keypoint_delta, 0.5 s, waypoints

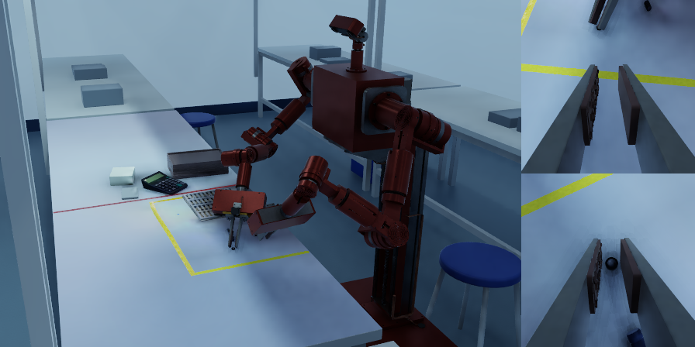R -84 818 1612, -13 70 -70, -98 0 19, 14. L 10 722 1473, -34 71 62, 88 0 47, 15. Camera 839, 0 34 94, 100 0 0

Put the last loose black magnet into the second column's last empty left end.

R500503500504500499495500500 L500500500504500502496500498
